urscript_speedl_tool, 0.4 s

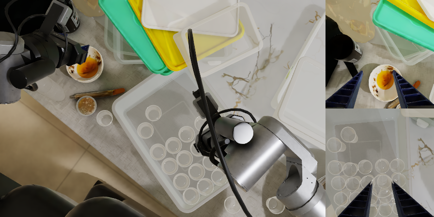R 119 847 91, -18 94 28, 84 0 54, 40. L -222 840 318, 27 81 52, 89 0 -45, 64. Camera 965, 0 99 17, 100 0 0

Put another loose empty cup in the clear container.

speedl(in_tool([0.238, -0.092, 0.085, -0.08, 0.01, 0.20]), a=5) # right
rq_move(163) # right
speedl(in_tool([0.000, 0.000, 0.000, 0.00, 0.00, 0.00]), a=5) # left
rq_move(101) # left
